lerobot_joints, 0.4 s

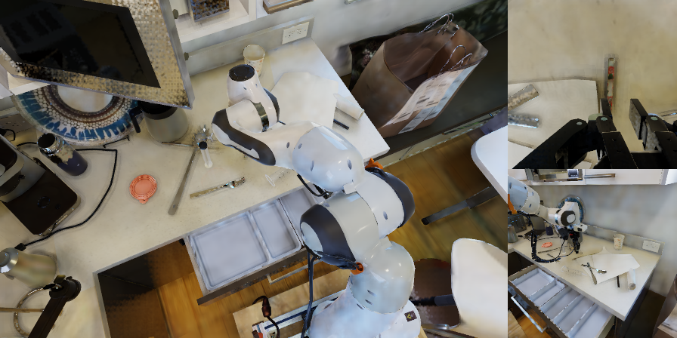R joints -7 23 15 -99 -6 122 33, 651 67 66, 0 0 -100, 41 91 0, 25. Camera 108 236 1030, 40 -15 -90, -35 -94 0
{"j1.pos": -7.3, "j2.pos": 22.9, "j3.pos": 15.0, "j4.pos": -99.1, "j5.pos": -6.4, "j6.pos": 121.6, "j7.pos": 33.2, "grip.pos": 28}

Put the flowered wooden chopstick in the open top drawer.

{"j1.pos": -6.9, "j2.pos": 21.3, "j3.pos": 15.1, "j4.pos": -106.4, "j5.pos": -6.4, "j6.pos": 127.3, "j7.pos": 34.0, "grip.pos": 21}
